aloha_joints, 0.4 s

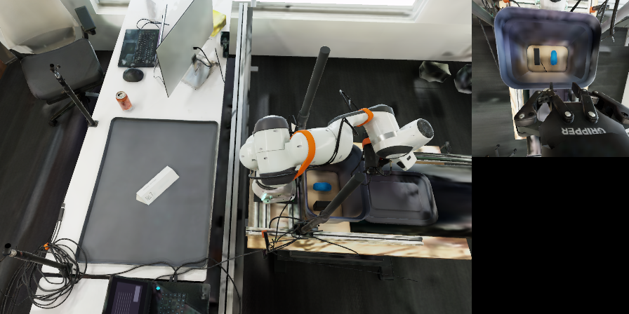R joints 54 33 130 -133 -17 101 16, 394 -3 318, -17 8 -98, 0 100 8, 51. Camera -118 -581 1463, -3 46 -89, 100 6 0
[0.943, 0.569, 2.277, -2.323, -0.305, 1.759, 0.279, 0.59]

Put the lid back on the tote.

[1.042, 0.392, 2.132, -2.024, -0.223, 1.640, 0.139, 0.53]
